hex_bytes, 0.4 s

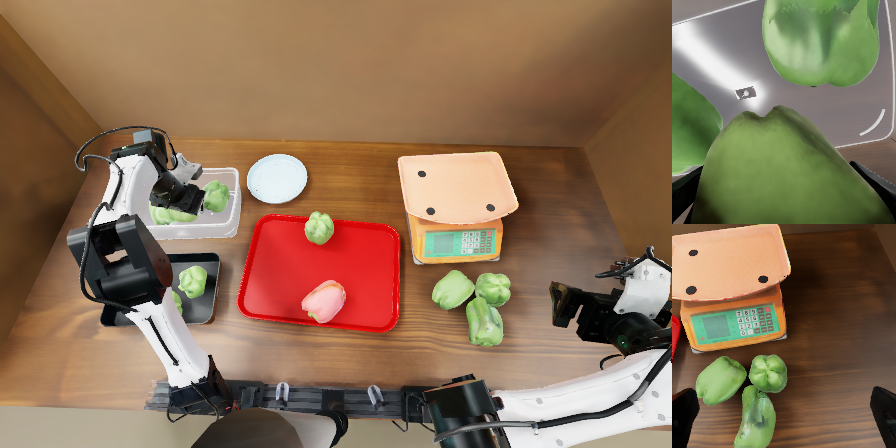R 413 534 162, 9 64 76, 99 1 -12, 95. L -391 738 454, -2 99 17, 98 6 -21, 71. Camera 845, 0 88 48, 100 0 0

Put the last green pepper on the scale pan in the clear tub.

8008008008008008000007AA7F499C7A27477FC51E
